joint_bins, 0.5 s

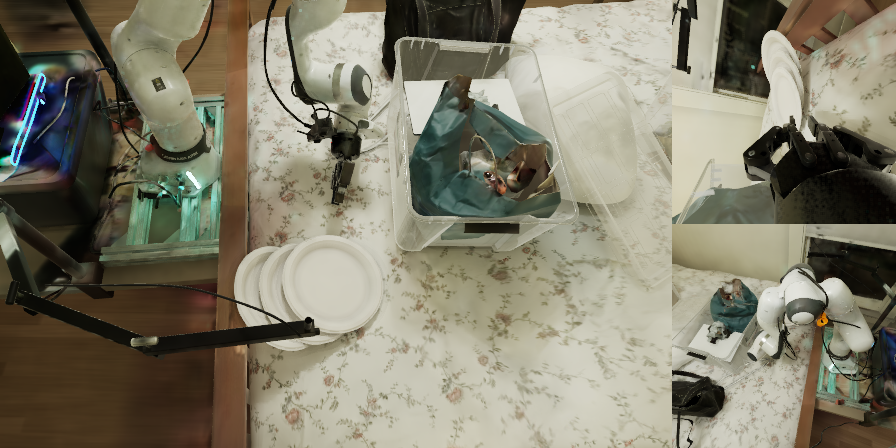R joints 26 37 -13 -132 -54 110 58, 368 -137 95, -24 -91 -33, -21 38 -90, 30. Camera 310 -715 1068, 4 46 -89, 100 -8 1

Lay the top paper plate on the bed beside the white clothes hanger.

126 139 124 131 123 136 132 87
